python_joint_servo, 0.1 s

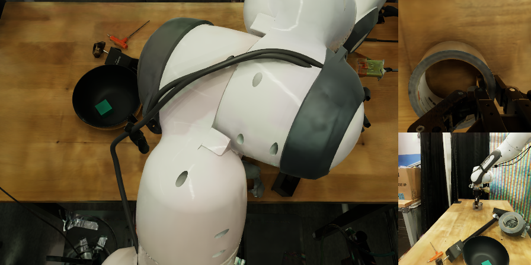R joints -7 23 -22 -114 14 134 -40, 537 -282 34, 0 0 -100, -3 100 0, 12. Camera 3 -22 817, 41 3 -91, 7 -100 0
arm.servo_j([-0.120, 0.402, -0.387, -1.991, 0.249, 2.335, -0.692])
arm.gripper.move(0.012)

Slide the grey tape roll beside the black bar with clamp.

arm.servo_j([-0.073, 0.352, -0.397, -1.993, 0.215, 2.293, -0.630])
arm.gripper.move(0.000)
